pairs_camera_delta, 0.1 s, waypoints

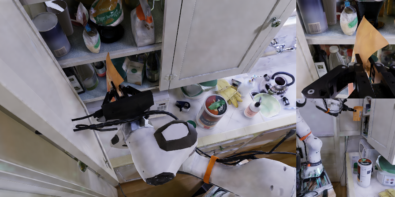R -107 -44 725, -41 -69 60, 91 -30 28, 9. Camera 1314, 0 -45 -89

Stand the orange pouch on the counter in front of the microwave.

position x=+25 y=+36 z=+58 rotation rx=+0.7 ry=-1.2 rz=-0.1 grip=-8
